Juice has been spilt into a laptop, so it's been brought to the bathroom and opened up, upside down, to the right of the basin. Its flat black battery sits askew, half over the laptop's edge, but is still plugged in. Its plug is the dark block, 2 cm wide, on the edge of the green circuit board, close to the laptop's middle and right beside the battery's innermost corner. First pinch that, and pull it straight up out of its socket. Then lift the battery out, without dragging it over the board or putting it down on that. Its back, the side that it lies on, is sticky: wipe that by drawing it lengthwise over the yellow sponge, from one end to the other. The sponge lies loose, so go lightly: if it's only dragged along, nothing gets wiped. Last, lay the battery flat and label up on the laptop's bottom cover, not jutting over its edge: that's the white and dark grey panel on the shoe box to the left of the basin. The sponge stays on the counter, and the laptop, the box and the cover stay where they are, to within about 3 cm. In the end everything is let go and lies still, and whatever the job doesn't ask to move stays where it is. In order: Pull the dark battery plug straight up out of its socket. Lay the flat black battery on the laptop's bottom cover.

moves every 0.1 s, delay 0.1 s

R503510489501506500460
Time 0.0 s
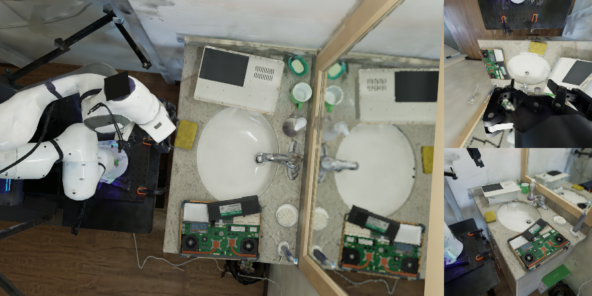C587 R462784277524595477512520597088e330735263

R507519478503512500460
R509524472504515500460
R513528466505518500460
R514529464505520500466
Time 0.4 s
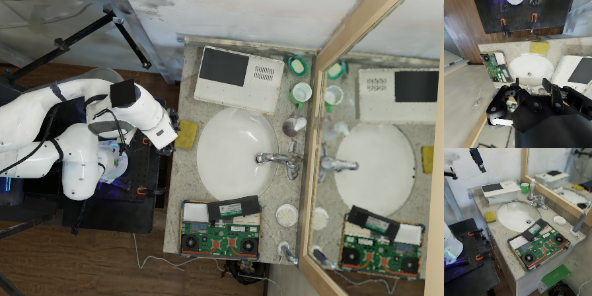C587 R463790271520595477523518596056e332735265

R514527468505519499475
R514528467505519499485
R514529467505520499495
R513527469505519499500
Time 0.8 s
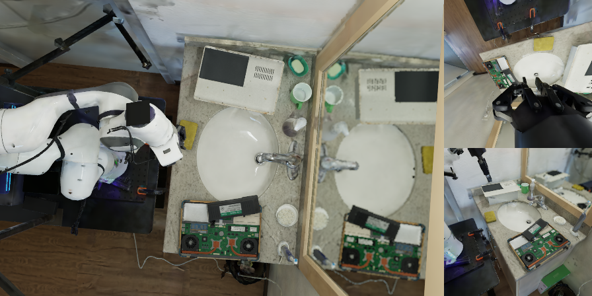C587 R466798261516596478540514590031e335733269

R514528467505519499500
R514529466506520500500
R513527469506519500500
R514529468506519500500
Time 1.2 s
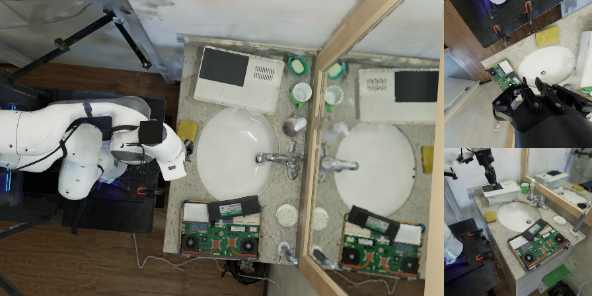C587 R469806251512597479557511582031e342729271

R515530467506520499500
R514528469505519499500
R514529468505520500500
R514530467506520500500
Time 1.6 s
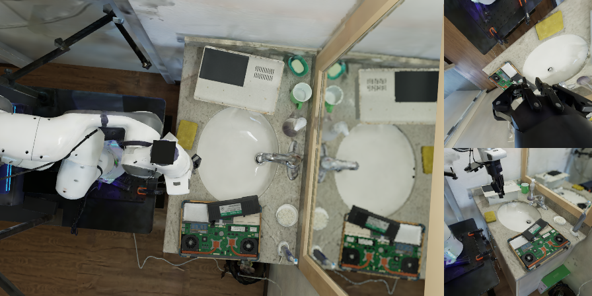C587 R472814242508598482571507570031e350725272

R514528469505519500500
R515529467506519500500
R516530466506520500500
R515527468505519500500
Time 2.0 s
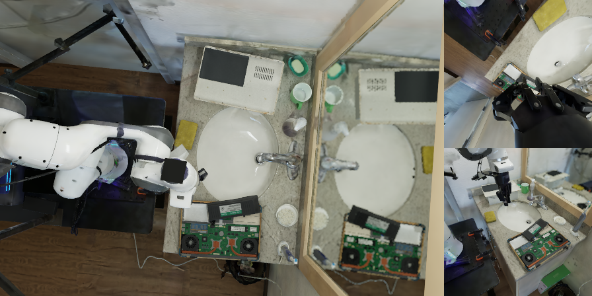C587 R475823233505599485582504556031e360722271

R517528466505520500500
R518528465505520500500
R518526467505519500500
R518527465505519500500
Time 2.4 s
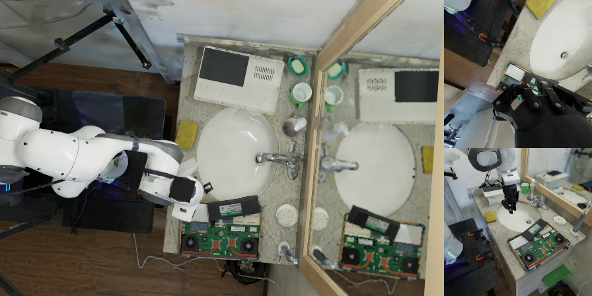C587 R477832224503599489592502540031e371719267

R519529463505520500500
R518527465505519500500
R518529463505519501500
R519530462505520501500
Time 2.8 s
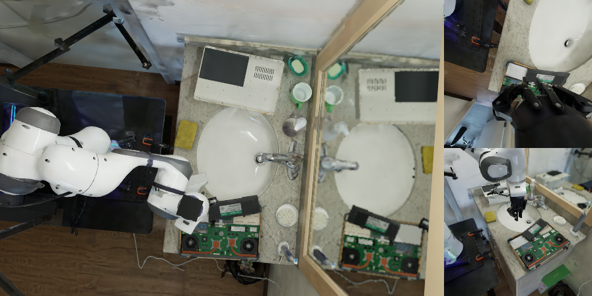C587 R480840215501600494597500523031e383718260

R518528464504519501500
R518530463504518500500
R518531462503518500500
R517530463503517500500
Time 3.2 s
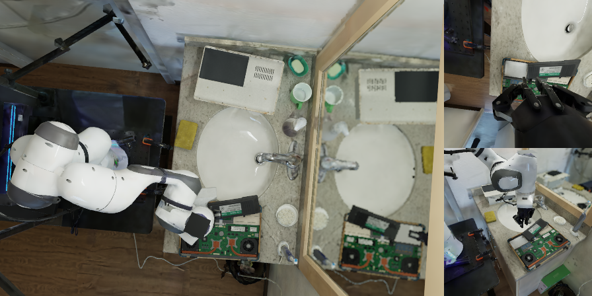C587 R484848205501600498600499504031e393719251

R516528466502512501500
R515525470501507501500
R513521475500503501500
R511517479
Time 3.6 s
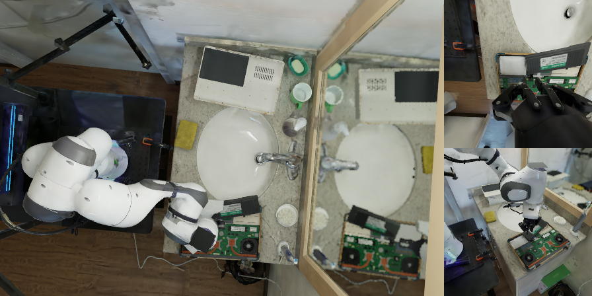C587 R486856198500600501600500495031e401721243

R510514482
R508511484
R507509485
R506508485
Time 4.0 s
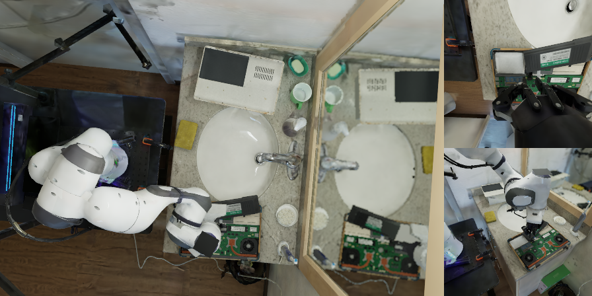C587 R488860195499600501600501495031e405723240

R506507485
R505507485
R505506487
R504504489
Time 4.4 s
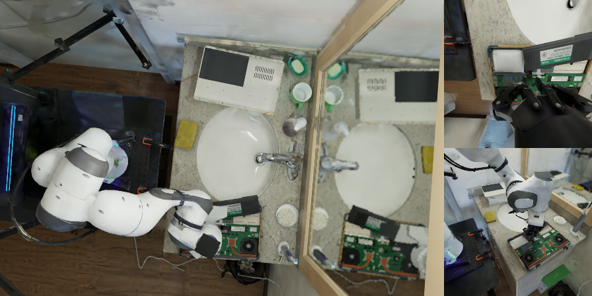C587 R489862193499600501600501494031e407724238

R504502491
R503501492
R503500492
R502500493
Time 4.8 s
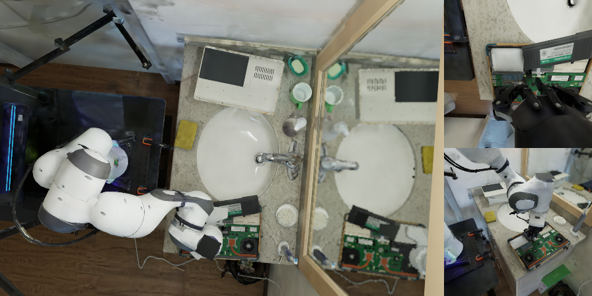C587 R489862192499600501600501495031e408725237

R501500496
R501501498
hold
hold
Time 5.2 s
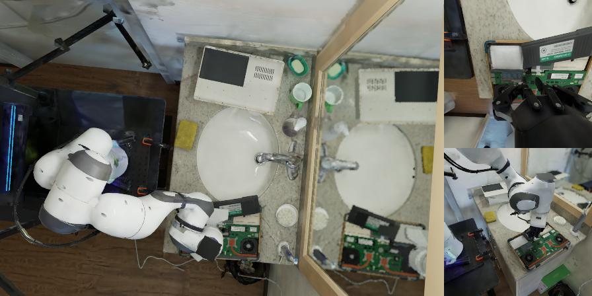C587 R490862191499600500600501495031e408725237

hold
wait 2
R501511502
R502521502
R501522503
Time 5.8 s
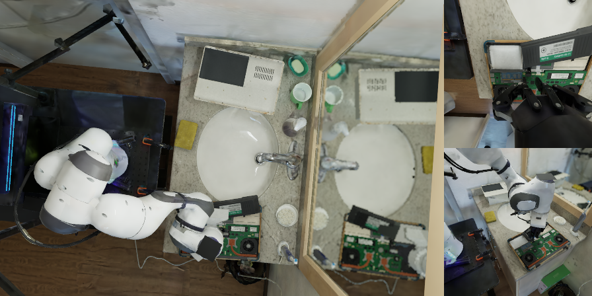C587 R490864190500600500600500494031e409726236

R501523503
R500521502
R500516501
R500512501
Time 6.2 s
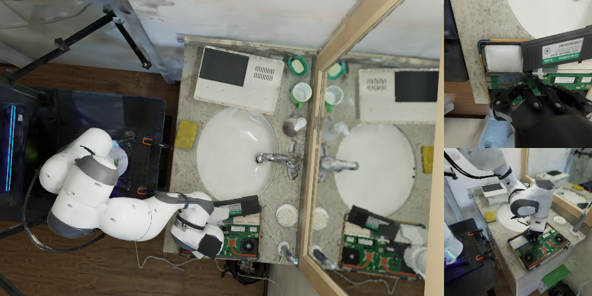C587 R490870191500600500600500494031e412728233

R500507501
R500505501
R499505501
R499504501
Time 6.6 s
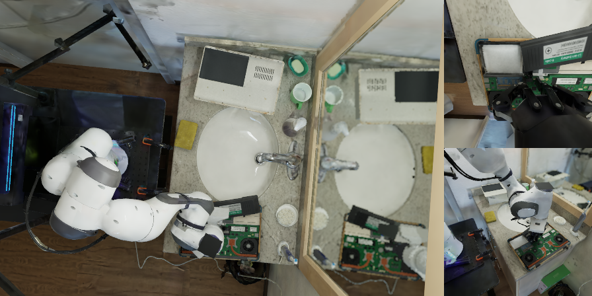C587 R491871191500600500600500494031e413728232

R498503501
R498503501
R498503501500500500469
R498503501500500500469
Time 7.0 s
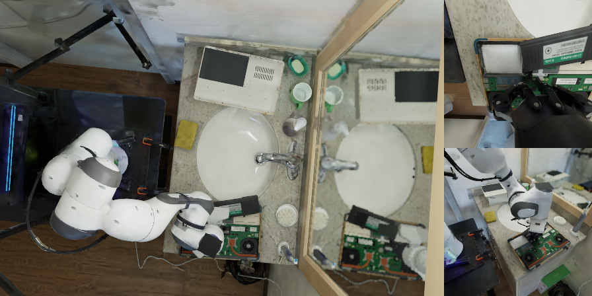C587 R490872191500600500600500494029e413728232

R498503501500500500472
R500504502500500500481
R500504502500500500482
R500504502500500500482
R500504502
R500503502
R500503502
R500504502
R500500502
R500496502
R500492502
R500489502
R500487502
R500485502
R500485502
R500485502
R500487502
R500489502
R500489502
R500489502
R500489502
R500489502
R500489502
R500490502
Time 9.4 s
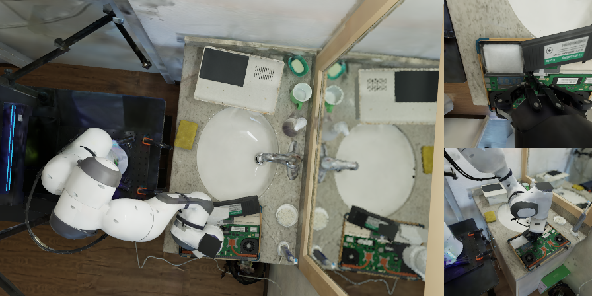C587 R490871191500600500600500494019e412728233

R500491502
R498498502
R495506501
R495511500
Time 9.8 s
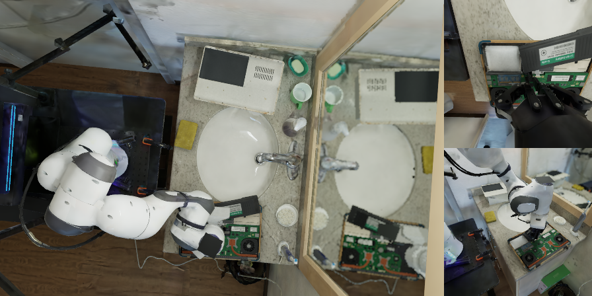C587 R491866191501600499600499494019e411726235

R495512500
R498510499
R500508499
R502505498
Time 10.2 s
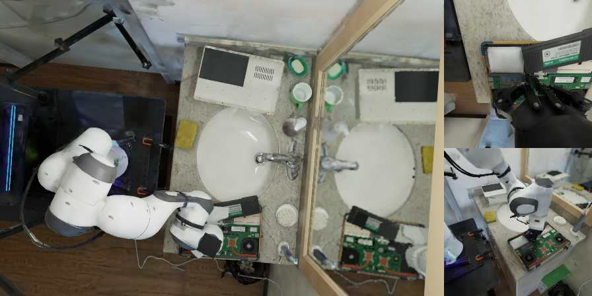C587 R489868192499600500600501494019e411727235

R503502497
R504500497
R503500498
R503500499
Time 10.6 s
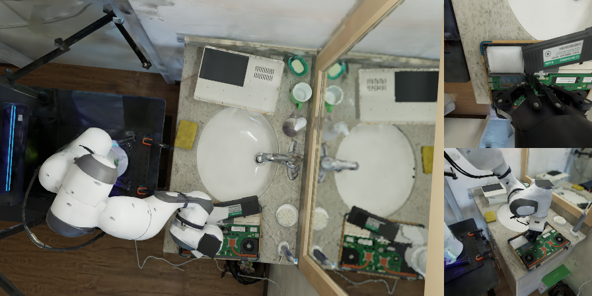C587 R489869191500600500600500494019e412727234

R502499499
R502499500
hold
hold
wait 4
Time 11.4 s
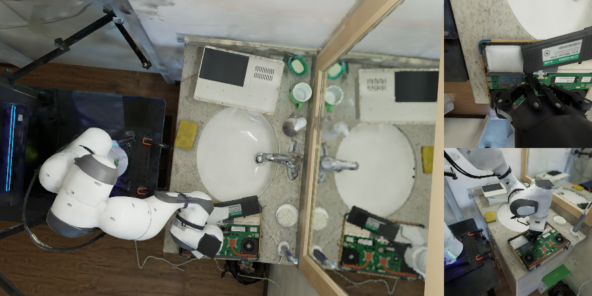C587 R490869191500600500600500494019e412727234

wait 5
R499500500500500500515
R499500500500500500515
R499500500500500500515
R500500500500500500507
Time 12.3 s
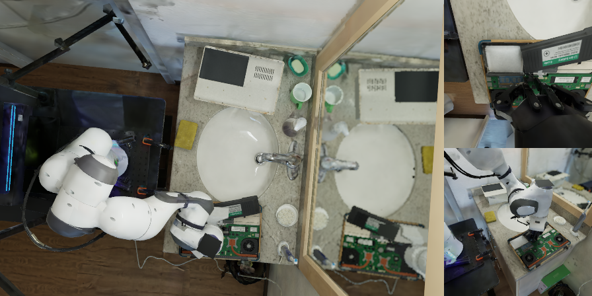C587 R490869191500600500600500494034e412727234

hold
hold
hold
hold
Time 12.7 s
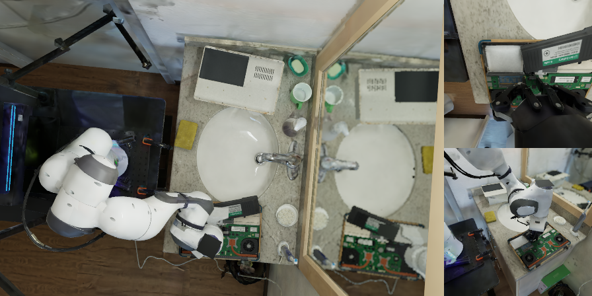C587 R490869191500600500600500494034e412727234

hold
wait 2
R502489502500495500540
R504479504500491500540
R506479507500484500540
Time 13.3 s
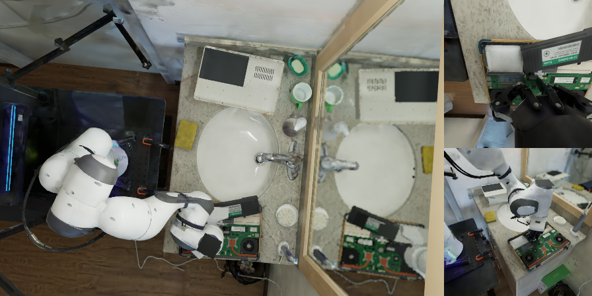C587 R491868191501600500600499498045e411727234

R506482509500479501540
R506487511500475501533
R505492511499474501524
R505495511499473502515
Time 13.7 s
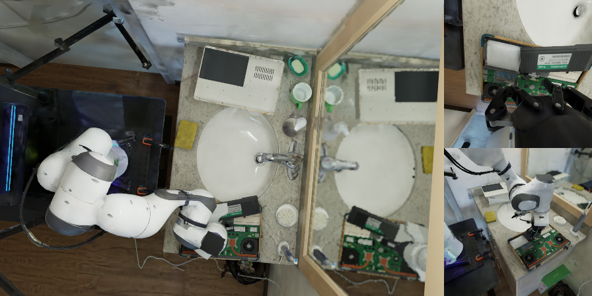C587 R495864194501600500598499521082e411726236

R506496510499473502506
R506497508499472502500
R507498507498472502500
R507499506498472502500
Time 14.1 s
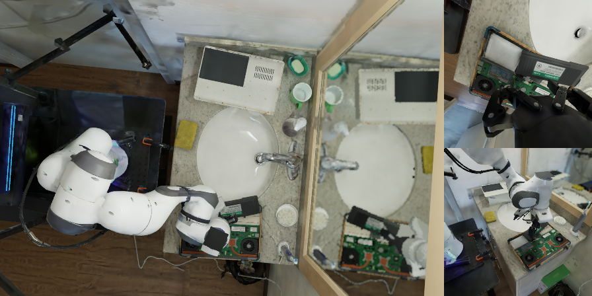C587 R498863198502600500588498547088e411726236

R508500506498472502500
R508501506498472502500
R509501506498472502500
R509502505498472502500
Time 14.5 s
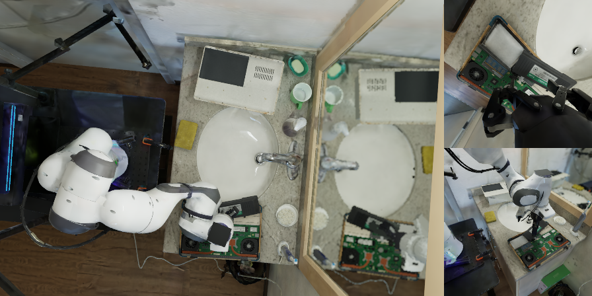C587 R501863201502600499572499569088e412727236

R509502505498472502500
R509502505498472502500
R509501505498471502500
R509501505498471502500
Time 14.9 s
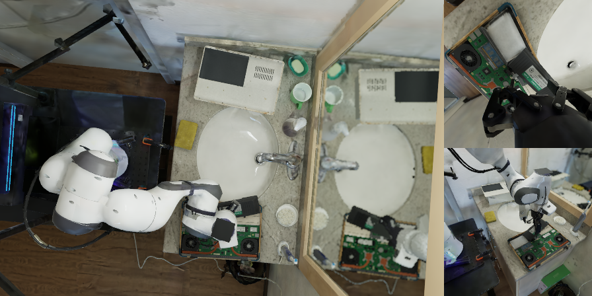C587 R504864204503600499550499587088e413727236

R510501505498471502500
R510501505498472502500
R510502505498472502500
R506502502498480502500
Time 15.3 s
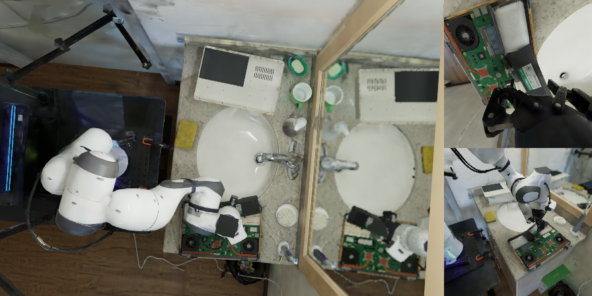C587 R508864207503600499523500597088e415728235

R506502502498481501500
R505501501498482501500
R505501501498482501500
R506501501498482501500
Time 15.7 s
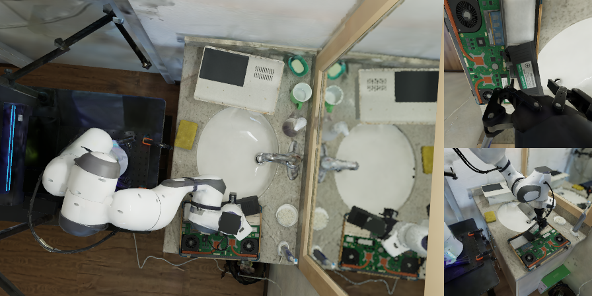C587 R510864209504600499505501600088e416729235

R507501502498482501500
R507501502498482501500
R505501500498486502500
R502501498498491502500
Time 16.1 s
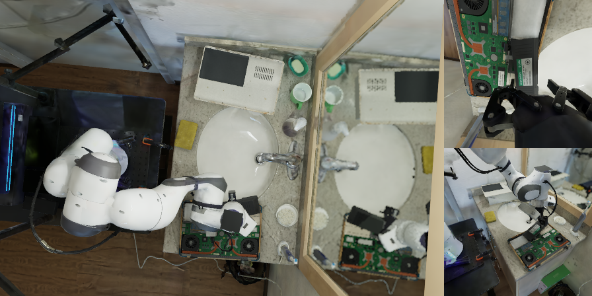C587 R512864211504600499489501599088e416729234

R500501496498495502500
R499501496499498502500
R499501496
R499501496
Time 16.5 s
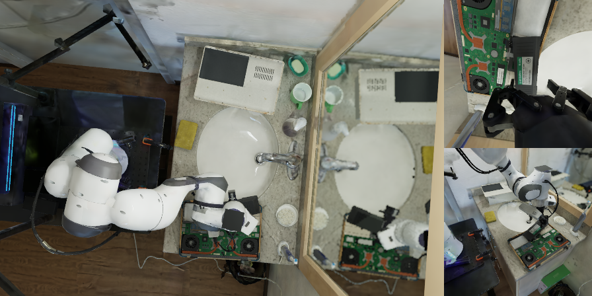C587 R512864211504600499486502599088e417729234

R500500497
hold
hold
hold
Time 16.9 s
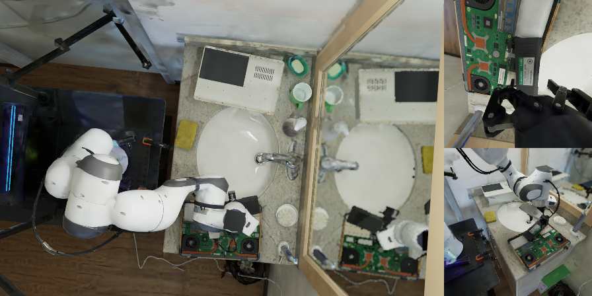C587 R512864210503600498485502599088e417730233

hold
hold
R499508499499499499500
R499515498
R499520497499498499500
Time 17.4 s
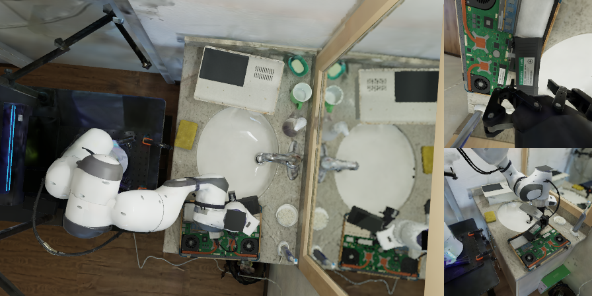C587 R512865210502600498483502599088e418730233

R500521497
R501516497
R502513497
R503511497
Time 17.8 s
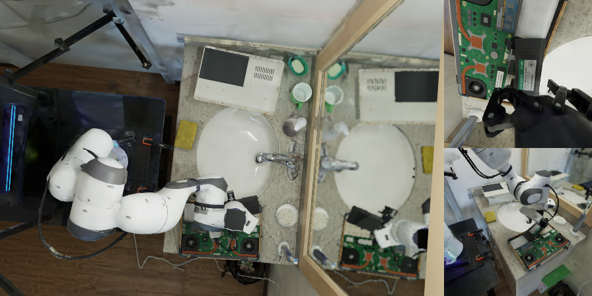C587 R511870210501600498481502598088e419732231

R503510497
R503511497
R503510497
R503510497
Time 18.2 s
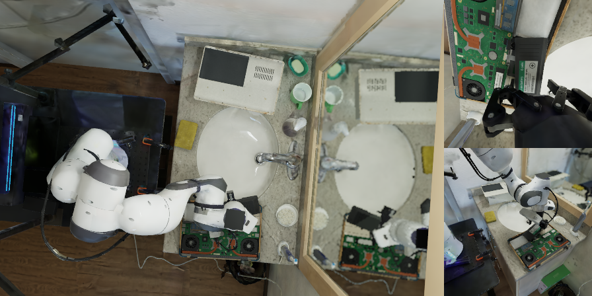C587 R511873210501600498481502598088e421733230

R503507498
R504505498
R504502498
R504501498
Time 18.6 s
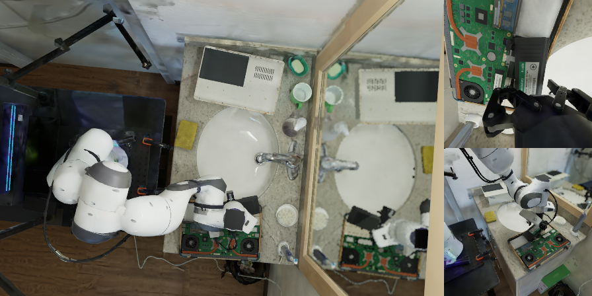C587 R511874210501600499481502598088e421734229

R504501498
R504501498
R502501499
R501501500
